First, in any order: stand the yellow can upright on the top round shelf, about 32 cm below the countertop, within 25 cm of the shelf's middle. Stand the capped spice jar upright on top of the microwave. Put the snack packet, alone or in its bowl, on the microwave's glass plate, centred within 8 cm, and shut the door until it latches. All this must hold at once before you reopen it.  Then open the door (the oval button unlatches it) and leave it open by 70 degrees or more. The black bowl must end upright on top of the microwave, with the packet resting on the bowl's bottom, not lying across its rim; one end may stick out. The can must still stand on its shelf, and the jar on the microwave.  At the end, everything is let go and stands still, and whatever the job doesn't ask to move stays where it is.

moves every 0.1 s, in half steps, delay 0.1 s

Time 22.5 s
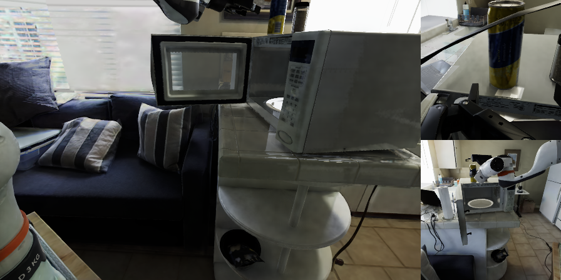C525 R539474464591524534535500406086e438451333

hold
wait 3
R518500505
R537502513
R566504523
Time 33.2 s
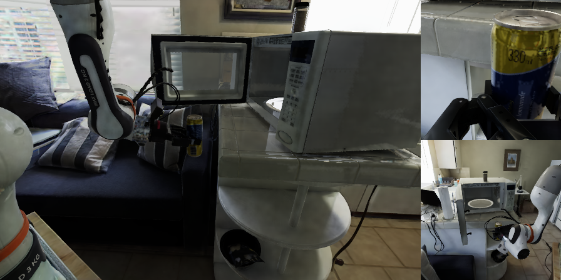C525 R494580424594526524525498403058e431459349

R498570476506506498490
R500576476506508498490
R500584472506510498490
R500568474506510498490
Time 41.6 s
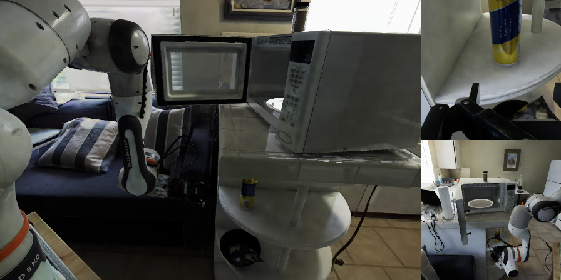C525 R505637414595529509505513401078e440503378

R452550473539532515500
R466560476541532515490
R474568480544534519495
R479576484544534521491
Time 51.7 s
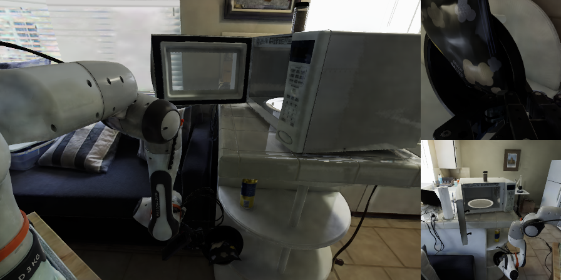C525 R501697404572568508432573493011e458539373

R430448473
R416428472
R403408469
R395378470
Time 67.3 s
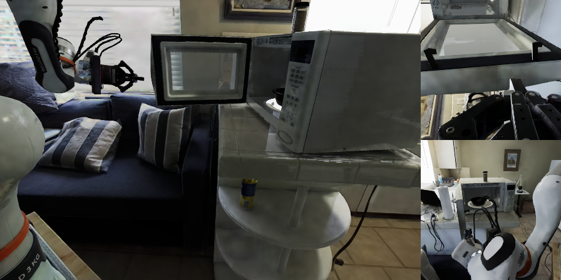C525 R431536477592514537486599496000e413466358

R497504617498498494500
R497504596
R522506585
R548504573
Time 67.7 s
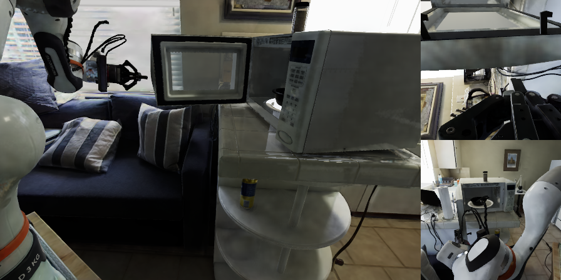C525 R432536488592513536487599496000e412474365

R569500571
R557500560
R563502535498494498500
R563506509498494498500
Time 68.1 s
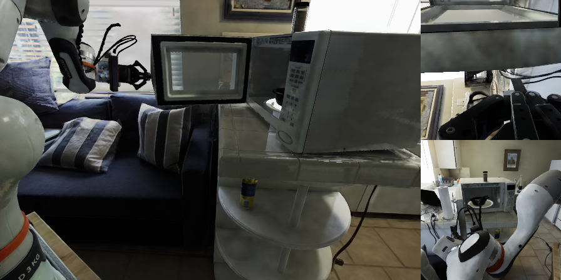C525 R443536494593513535488599496000e415477368

R568506493498492498500
R555508464498492498500
R542504439500490498500
R526502418500490498500
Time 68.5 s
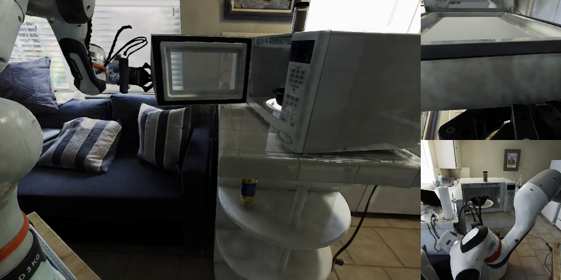C525 R452539491593513533488599495000e418474366

R515498429500490498500
R518496422500490500500
R522496418500490500500
R527496408500492502500
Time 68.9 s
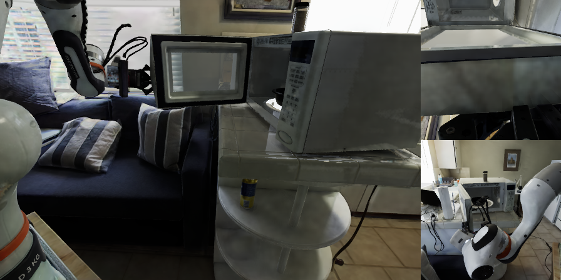C525 R455539480593511534489599495000e419467360

R522498424500492502500
R526498422500492502500
R530498420500492502500
R536496411500492502500
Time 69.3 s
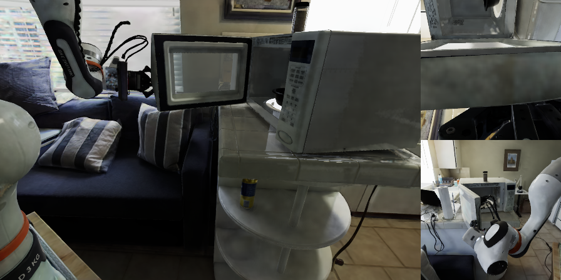C525 R458539470593511534490599496000e420461353

R529496428500492504500
R533496427500492504500
R537494425500492502500
R542494419500492502500
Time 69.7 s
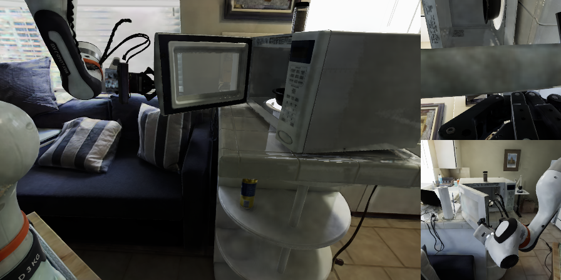C525 R464539457594511533490599496000e421455345

R533496435500492502500
R537494437500492502500
R543492437500492502500
R551492432500490502500
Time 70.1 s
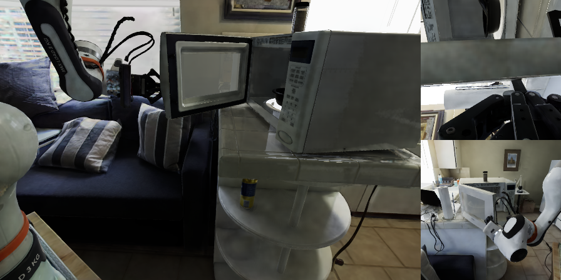C525 R470539448594511532489599496000e422451338

R542492447500490502500
R548492444500490502500
R552492444500492502500
R560494439500492502500
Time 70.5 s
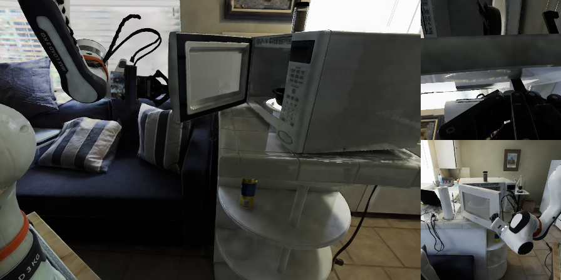C525 R477538439594512533489599496000e423448331

R547494452500492502500
R551494452500492502500
R555494454500492502500
R565494451500492502500
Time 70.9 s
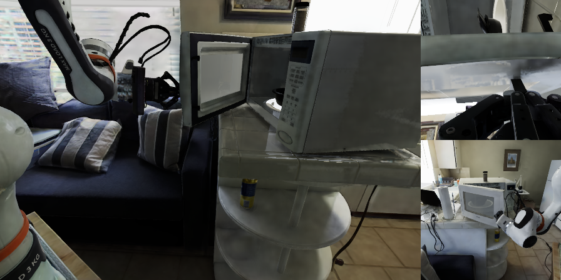C525 R486538430594512532489599496000e424446325

R553494460500492502500
R557494460500492502500
R561494461500492502500
R571494461500492502500
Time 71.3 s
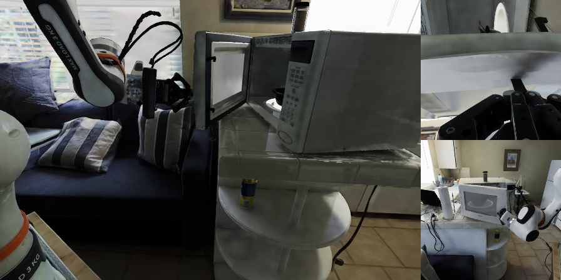C525 R497538423594511532490599496000e425445319

R558494468500492502500
R562494469500492502500
R566494473500492502500
R576494472500492502500
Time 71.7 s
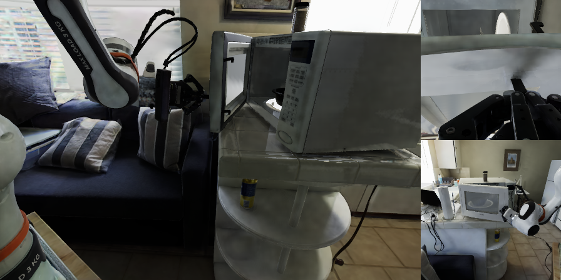C525 R506538418594511532490599496000e426444316

R562494477500494502500
R567494479500494502500
R569496483498494502500
R579496484498492502500
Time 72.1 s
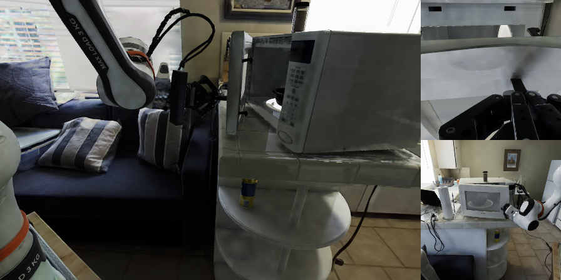C525 R517537413594511532490599496000e428444315

R566496491498494502500
R572496493500494504500
R576498496500494504500
R570500501498494502500
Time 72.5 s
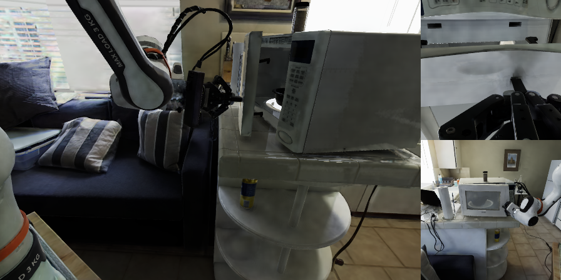C525 R527537408594511532490599497000e430444314

R576502502498494502500
R577506504498494502500
R567508511498494502500
R557510514498494502500
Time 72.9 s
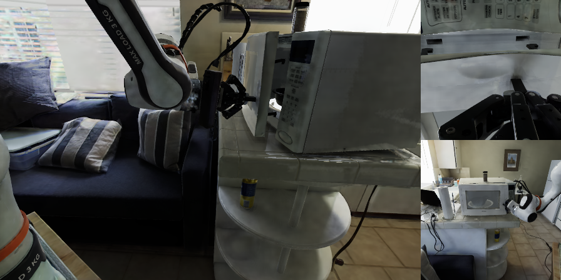C525 R537535406594510532490599497000e433444315

R545510517496494504500
R538510519496492504500
R536510519496492504500
R536508519498492502500
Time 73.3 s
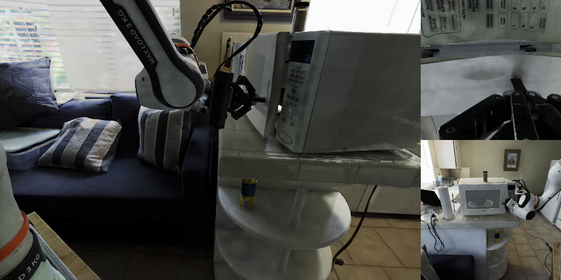C525 R543536405594511532490599497000e435445317

R535508517498494502500
R539508517498494502500
R543508517498494502500
R545508517496494502500
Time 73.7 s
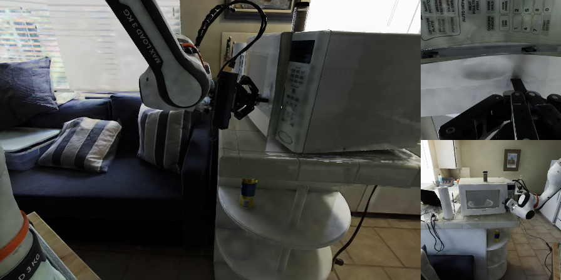C525 R545536405594511532490599497000e436445317

R547508517496494502500
R549508516496494502500
R549508516496496502500
R549508516
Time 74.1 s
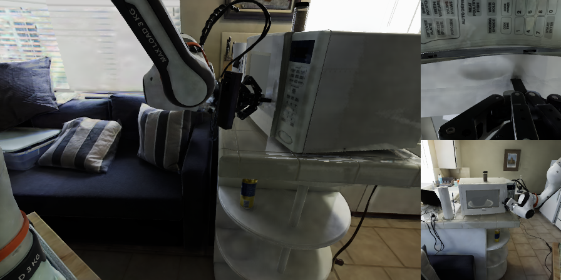C525 R547535405594511533490599497000e436445318

R543508515
R537508515
R531510514498494502500
R527510514498494502500
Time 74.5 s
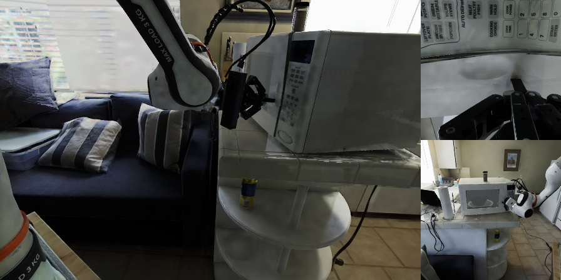C525 R550535405594511532490599497000e438446319

R525510514496494502500
R519510515496496502500
R519510515
R519510515
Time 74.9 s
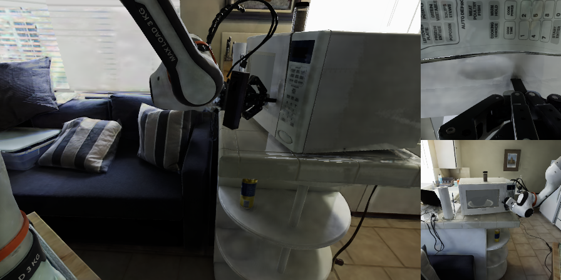C525 R550535405594511533489599497000e438446319

R519510515
R519508515
R519510515
R519510515
R519510515
R519510515
R519510515
R490510507
R464510499
R446528480495502512500
R431544459492506523500
R435538457494506523500
R452538445490510529500
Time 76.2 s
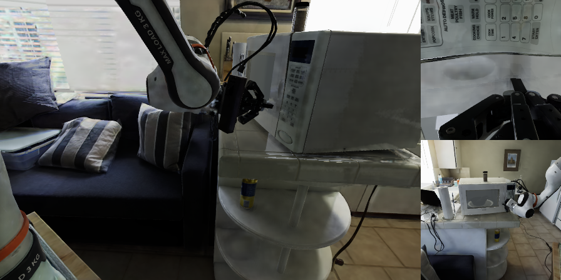C525 R547541403593518532483598496000e438446319

R471544436489514535500
R482534443490512529500
R492536442490512531500
R494538448490512531500
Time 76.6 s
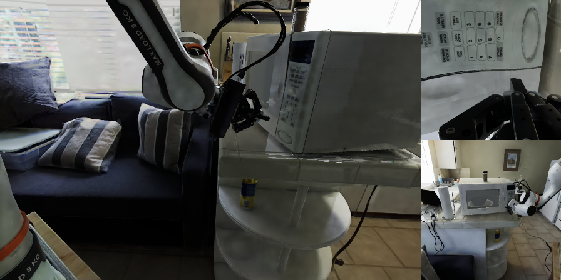C525 R545549395591534525466594494000e437445316

R494538452488512531500
R494524468492508521500
R494522476491506519500
R493522480493506517500
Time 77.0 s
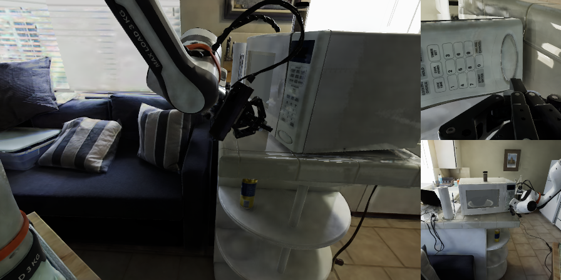C525 R546553389587545519455589493000e438445315

R493524480493506519500
R495524482493504517500
R495522484493504515500
R495520486493502513500
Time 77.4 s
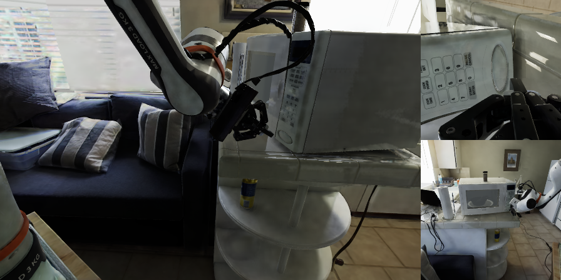C525 R547556386584552515448585493000e439445315

R493520488493502513500
R493520488493502513500
R493516490495502510500
R492510495495502508500
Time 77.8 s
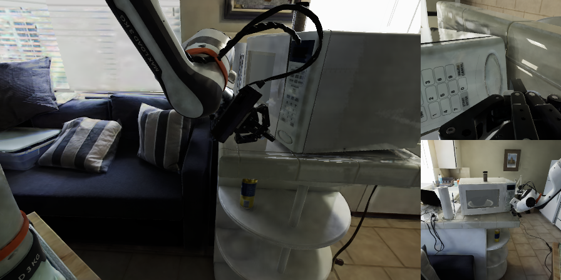C525 R547559384582556513444583493000e440446315

R490506499496500506500
R490504501
R490504501
R490504501
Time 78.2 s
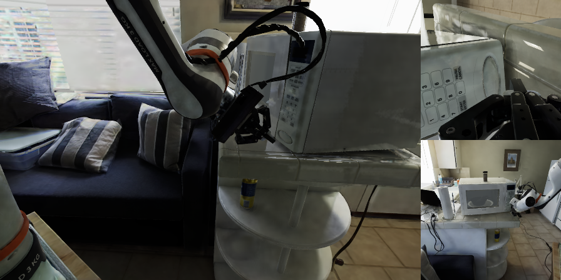C525 R547559384581558512443582493000e440446315

R490502501
R492502499
R494500498
R494500498
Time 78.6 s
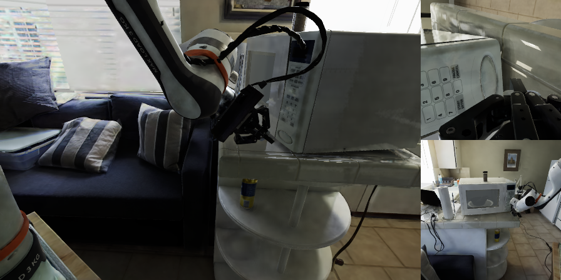C525 R547560384580559512442581492000e440446315

R496500498
R496500498
R496500498
R496500498
R496498498
R496498500
R498496500
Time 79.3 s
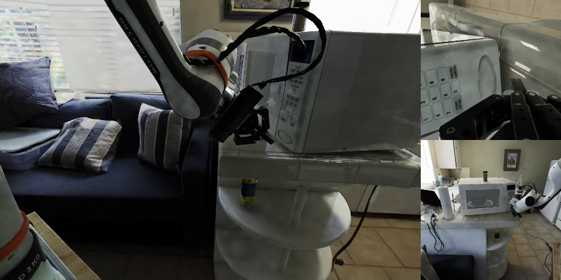C525 R546560384580559512441581491000e440446315

R498496500
R498496500
R510496503
R522496504
R534498505
R545498509
R543502507
R543508509
R541512509
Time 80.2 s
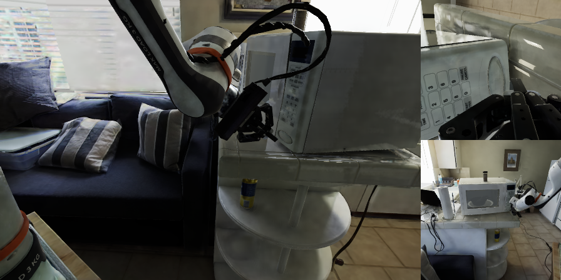C525 R549558384581558512442581493000e441446316

R541514509
R541514509
R535514507
R535512507
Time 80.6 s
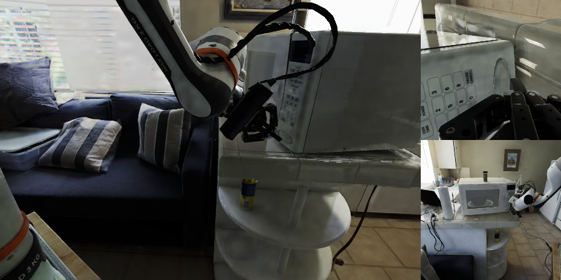C525 R552558385581558511442581493000e442447317

R535512507
R533510508
R529512506
R525512506
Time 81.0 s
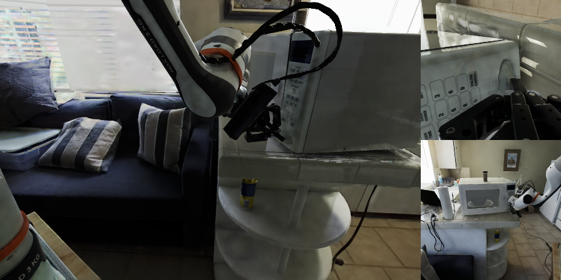C525 R555558385580558511442581493000e443447318

R520512505
R520512505
R520510505
R520510505
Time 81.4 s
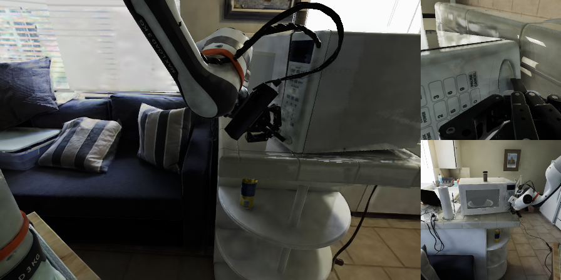C525 R555559385580559512441581492000e444447319

R520506503
R518502503
R514500501
R508498501
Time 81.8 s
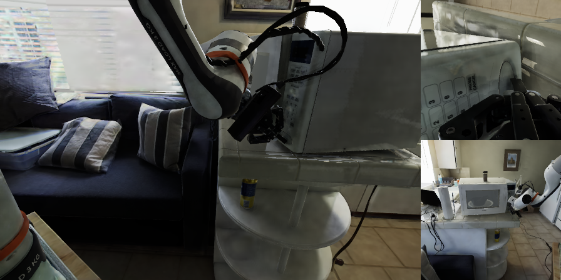C525 R556560386579560512441580492000e445448320

R508498501
R508498501
R508498501
R508498501
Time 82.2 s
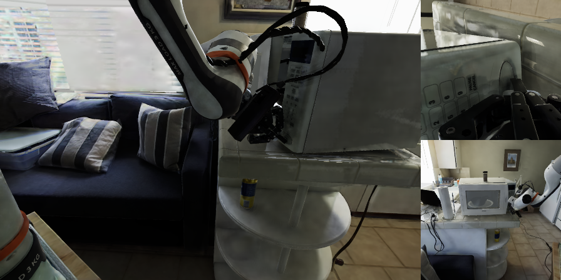C525 R556560386579560512441580492000e445448320

R508498501
R508498501
R508498501
R508498501
R508498501
R481490493498500502500
R455482487498500506500
R420456478497498514500
R385430468496496522500
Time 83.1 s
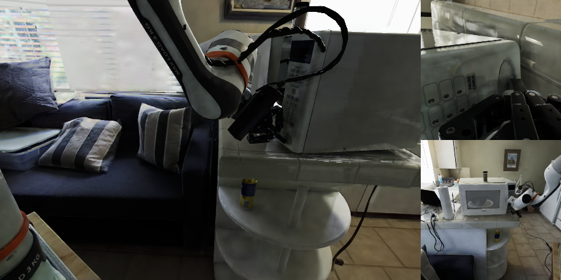C525 R555560386578562511439578490000e443447317

R391392468496490522500
R407402469497488518500
R422398470495484516500
R434430471495486514500
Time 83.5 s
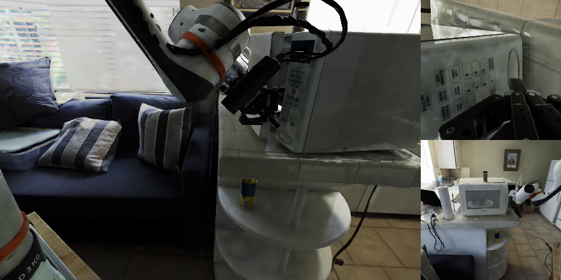C525 R548546385572568512433573486000e436444309

R442422478493484519500
R445446484495486516500
R447424488493482519500
R449404486490478523500
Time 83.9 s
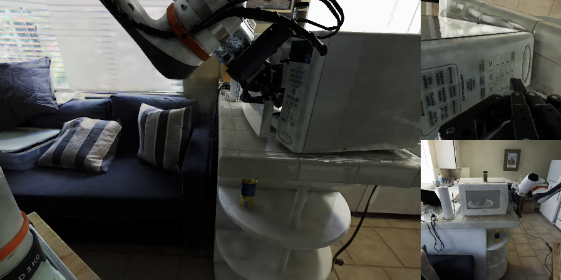C525 R547532384566573517430569479000e429443298

R449382488488474527500
R449364492488472529500
R450362496488470529500
R450366498486468531500
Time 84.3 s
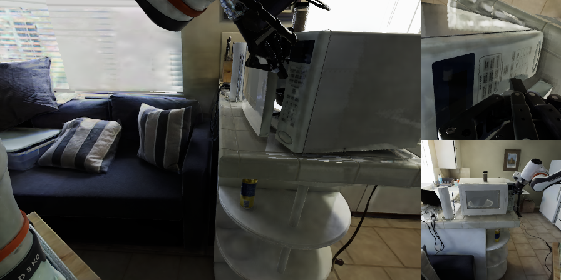C525 R547510383557579521427561468000e427443290

R452372502486468533500
R456374507486468533500
R461374513487466535500
R474392534484460533500
